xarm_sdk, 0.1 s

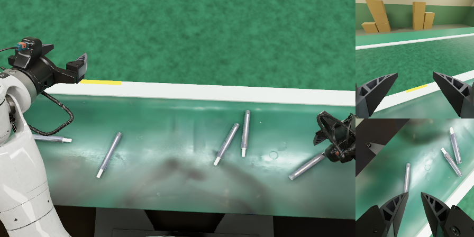R 310 -316 93, -2 18 -98, 74 67 11, 29. L 467 302 226, 78 -24 -57, -27 -96 3, 90. Camera 95 34 889, 32 1 -95, 4 -100 0
right.set_servo_cartesian([309.5, -315.6, 93.5, 173.5, -8.4, 133.2])
right.set_gripper_position(270)
left.set_servo_cartesian([466.7, 302.1, 225.9, 176.9, -55.0, -12.9])
left.set_gripper_position(850)

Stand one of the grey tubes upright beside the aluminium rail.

right.set_servo_cartesian([315.8, -347.8, 87.6, 177.1, -19.1, 128.8])
right.set_gripper_position(373)
